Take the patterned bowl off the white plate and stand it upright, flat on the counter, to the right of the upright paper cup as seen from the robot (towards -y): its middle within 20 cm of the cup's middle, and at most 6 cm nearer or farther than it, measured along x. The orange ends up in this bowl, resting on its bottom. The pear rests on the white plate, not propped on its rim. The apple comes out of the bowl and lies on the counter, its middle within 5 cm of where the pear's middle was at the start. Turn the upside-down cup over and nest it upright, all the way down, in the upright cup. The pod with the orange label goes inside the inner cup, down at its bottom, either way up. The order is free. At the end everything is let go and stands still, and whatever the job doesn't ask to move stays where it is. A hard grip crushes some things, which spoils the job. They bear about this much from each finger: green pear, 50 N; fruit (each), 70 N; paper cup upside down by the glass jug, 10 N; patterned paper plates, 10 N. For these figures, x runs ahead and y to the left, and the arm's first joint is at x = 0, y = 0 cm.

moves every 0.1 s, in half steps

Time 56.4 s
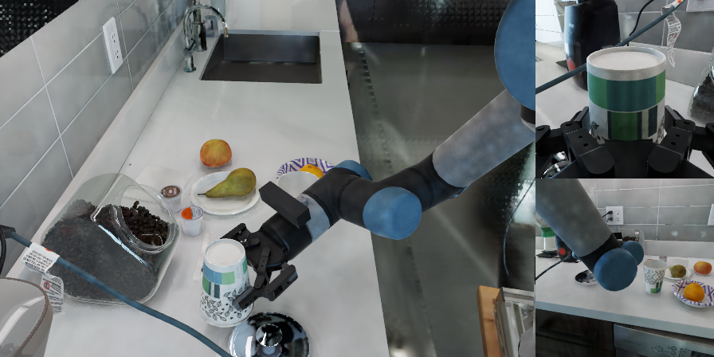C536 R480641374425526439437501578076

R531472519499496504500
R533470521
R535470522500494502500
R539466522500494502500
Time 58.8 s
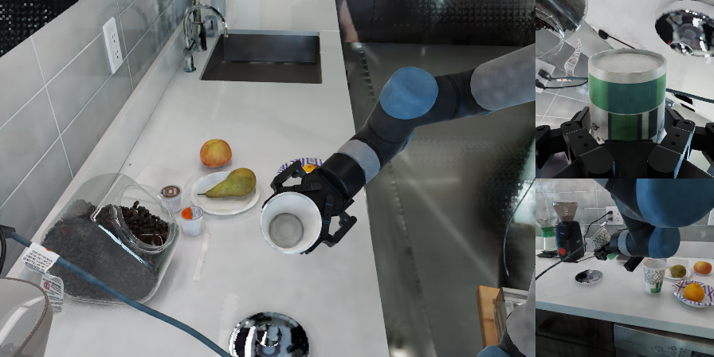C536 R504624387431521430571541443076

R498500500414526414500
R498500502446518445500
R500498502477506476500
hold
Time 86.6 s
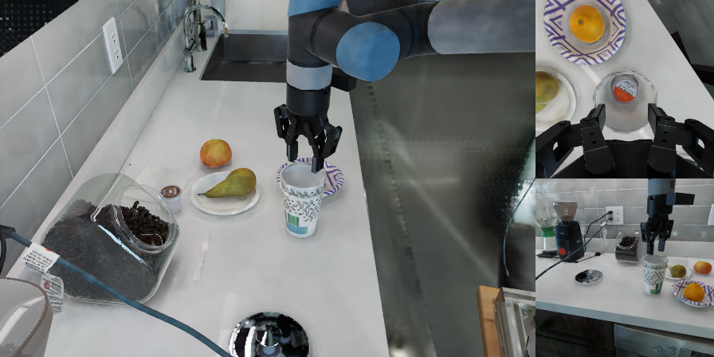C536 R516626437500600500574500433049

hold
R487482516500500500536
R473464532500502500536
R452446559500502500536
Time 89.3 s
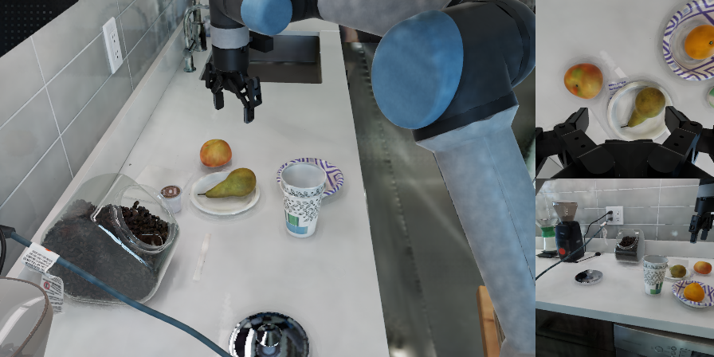C536 R479628485500600500573500432085

R418616596500496500500
R433612577
R449590555
R468560534
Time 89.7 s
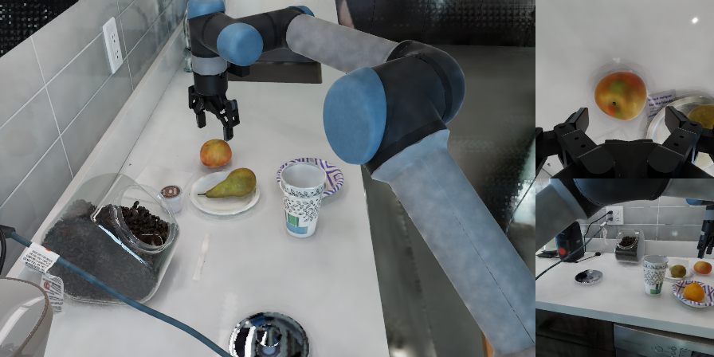C536 R467647498500600499574500433085

R486526514
R497504504
hold
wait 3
R502512500
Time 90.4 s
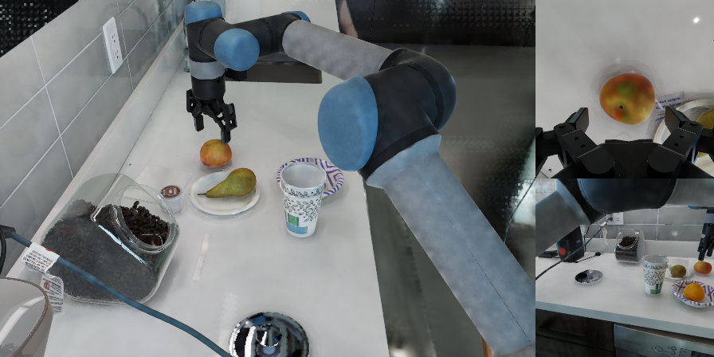C536 R466649499500600499574500433085

R504524501
R506532501
R508528503
R506518503
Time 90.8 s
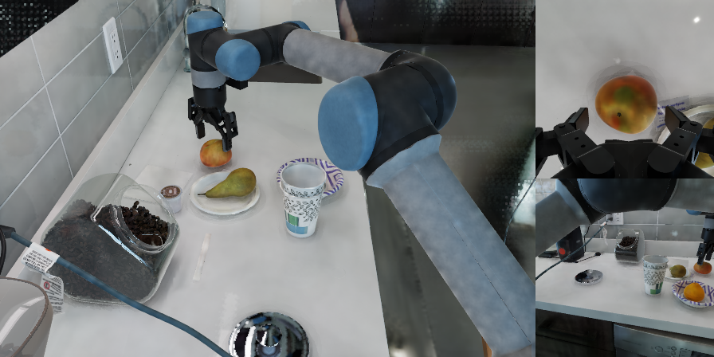C536 R467654499500600499574499433085

R506518503
R504522503
R504522503
R502518502
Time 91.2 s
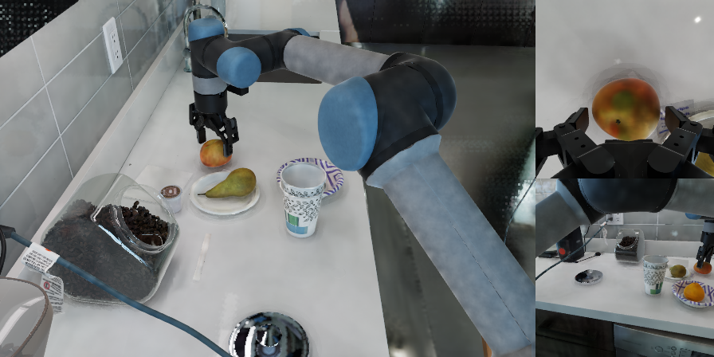C536 R467658499500600499574500433085

R502516502
R504518503
R504514503
R504508501
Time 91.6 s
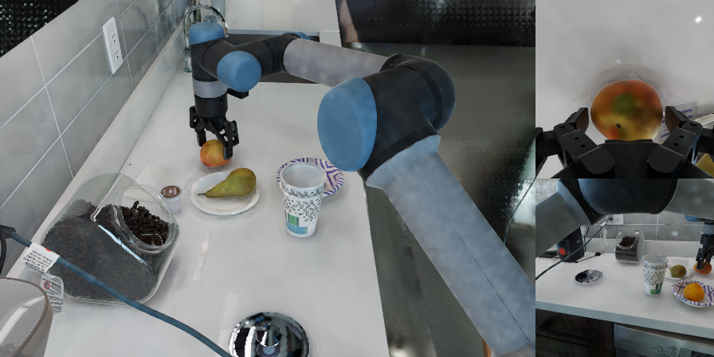C536 R467659500500600500574500433085

R502504502
R502504502
hold
R504502501500500500460
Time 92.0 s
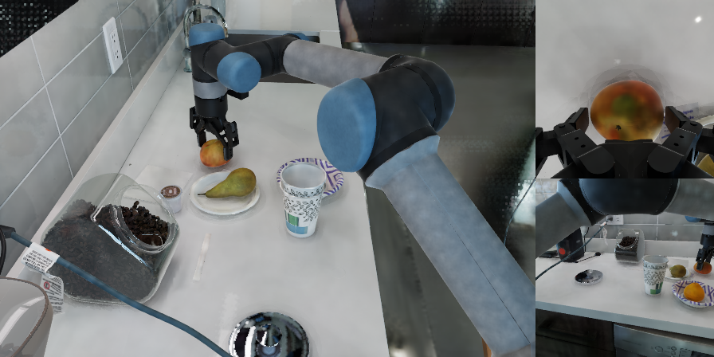C536 R467660500500600499574500433085

R502500500500500500460
R502498500502500500460
R500498502502500500460
R502498502500500500460
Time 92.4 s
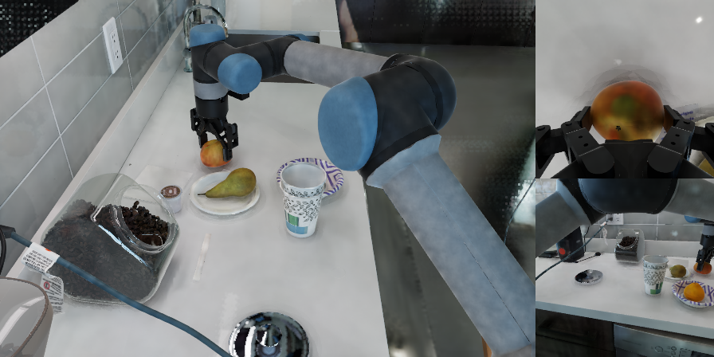C536 R467660500500600500574500433075

R500498500500500500460
hold
hold
hold
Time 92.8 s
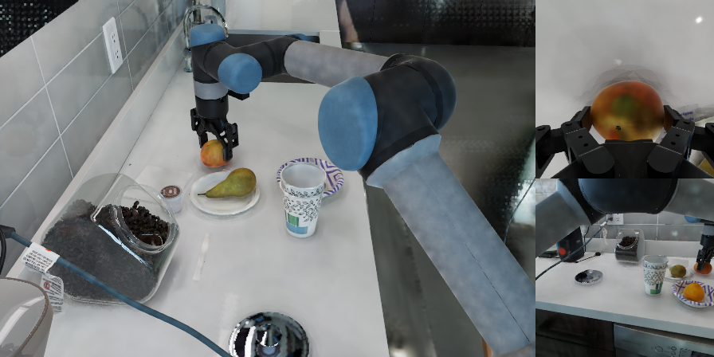C536 R467660500500600500574500433075

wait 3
R501472494
R504446488500502500490
R513426454500510500490
R522426423500516500490
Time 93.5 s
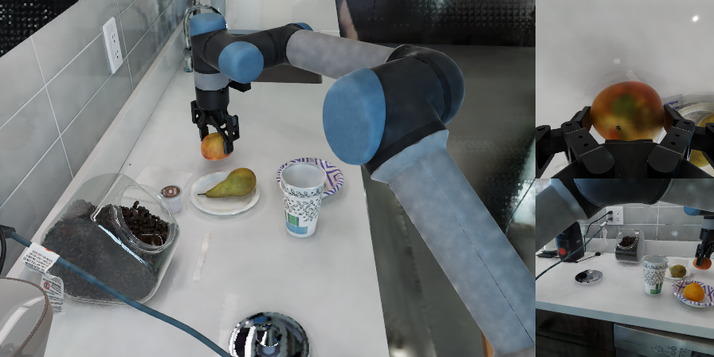C536 R469653495500600499572499431075

R528424397502520500490
R528422399502520500490
R528424399502520500490
R528424399500520500490
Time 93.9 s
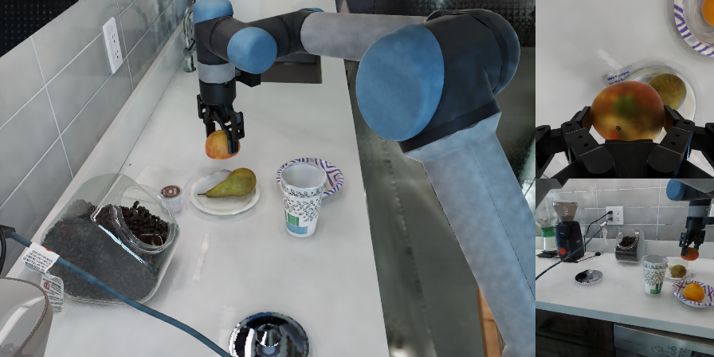C536 R474642479500600499564499423075

R518450436502512500490
R508474473
R498496500
hold
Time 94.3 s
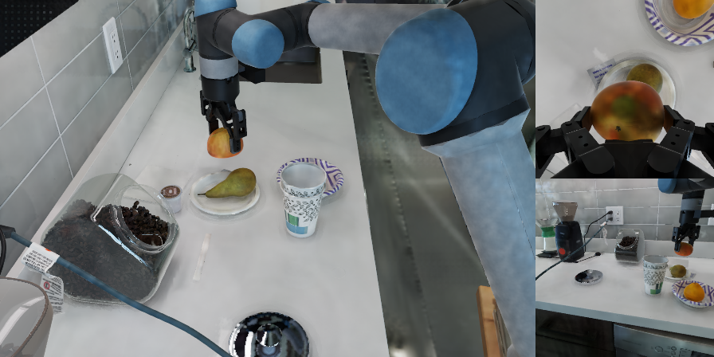C536 R476636471500600500560500420075

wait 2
R501500492
R501508468500496500490
R504518434500494500490
R508528398500490500490
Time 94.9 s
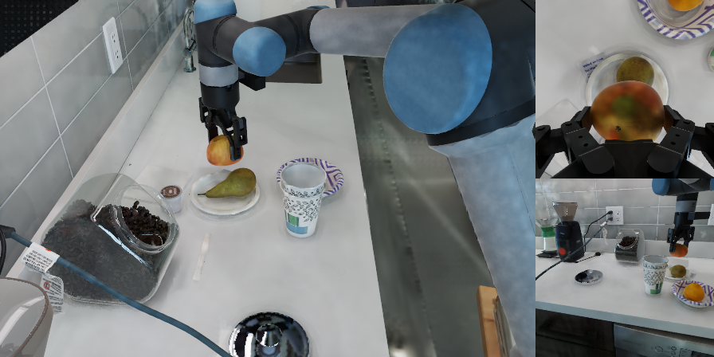C536 R476638463501600500562500421075

R516536369500490502490
R528544346500486500490
R540548334500486500490
R551552330500486500490
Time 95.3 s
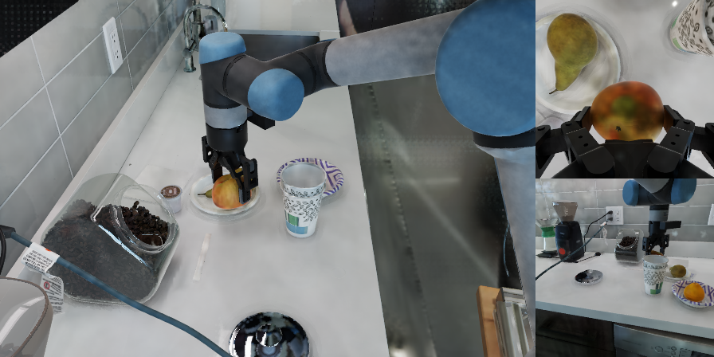C536 R482646436501600500568500426075

R561552331500486502490
R565550344500488500490
R561542366500488500490
R551534397500492500490
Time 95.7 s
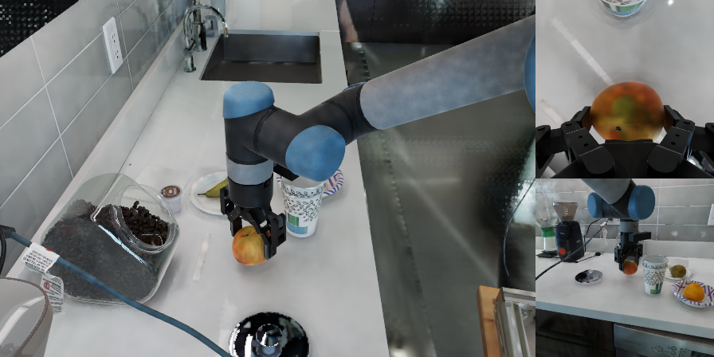C536 R493655409500600500573500432075

R535522435500494500490
R515510470
R503502492
hold
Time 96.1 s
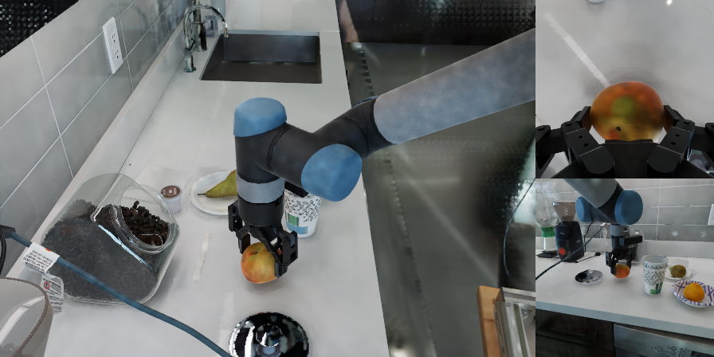C536 R497657403501600500574499433075

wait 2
R500510500
R500518500
R500520500
R500516500
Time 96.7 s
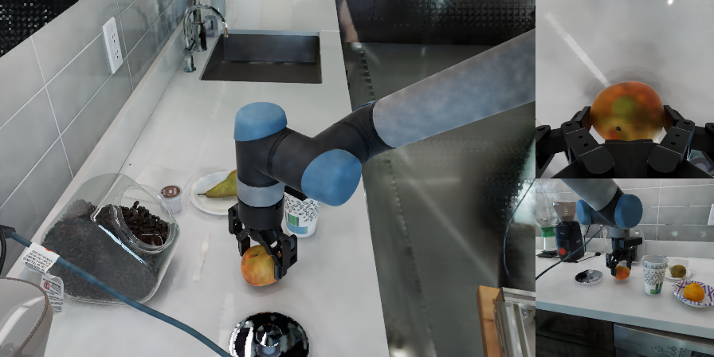C536 R496659403500600500574500433075

R500510500
R502508500
R502504498500500500514
R502504498500500500510
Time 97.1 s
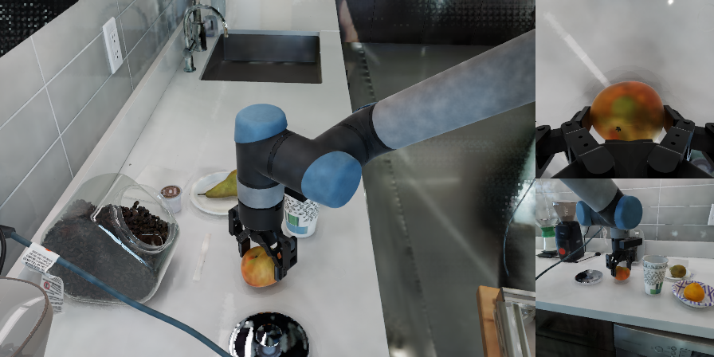C536 R496659403500600500574500433075

R500478500500500500510
R500450500498500500507
R515418492
R531404485
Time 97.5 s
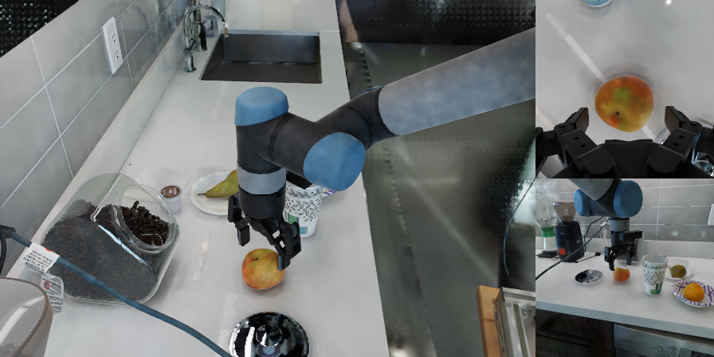C536 R498650402500600499574499433085

R552400476
R561404471
R568408468
R568408466
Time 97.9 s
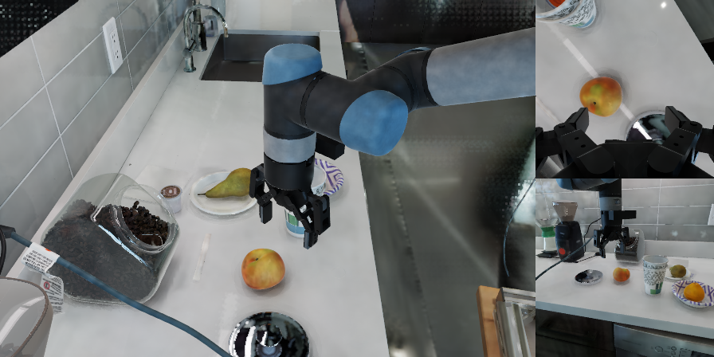C536 R508633397500600500574500433085

R570408466
R570410466
R546444479
R520476491
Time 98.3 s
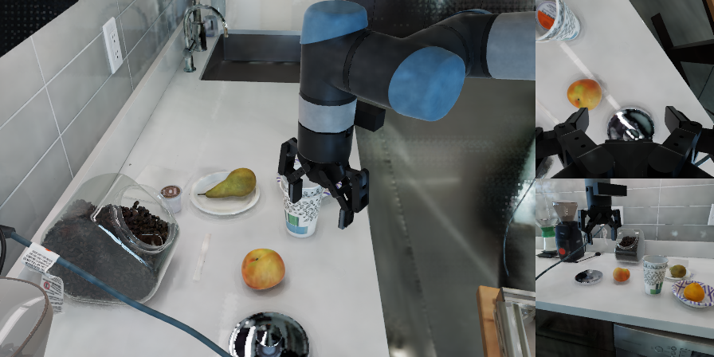C536 R519619392500600500574500433085

hold
hold
hold
hold
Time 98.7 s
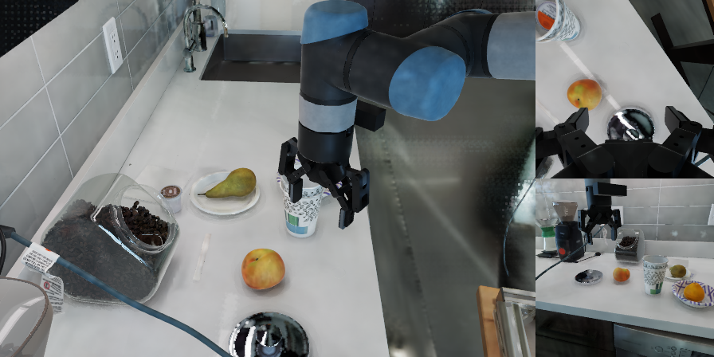C536 R519619392500600500574500433085

hold
hold
hold
hold
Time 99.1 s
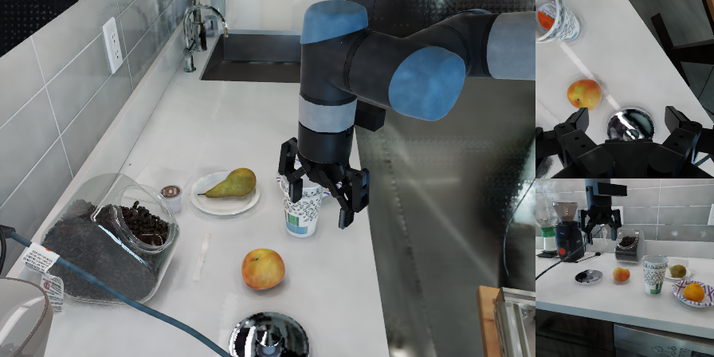C536 R519619392500600500574500433085

hold
hold
hold
hold
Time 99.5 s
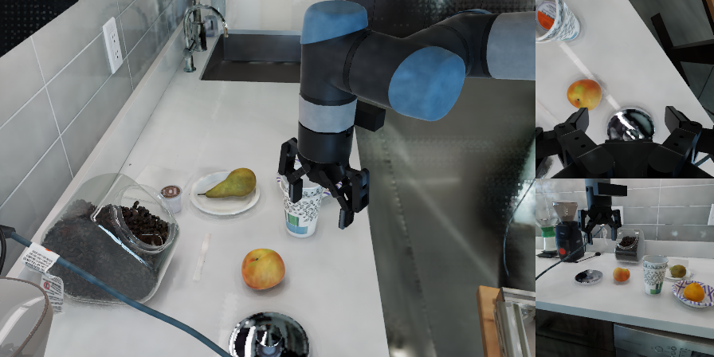C536 R519619392500600500574500433085

done
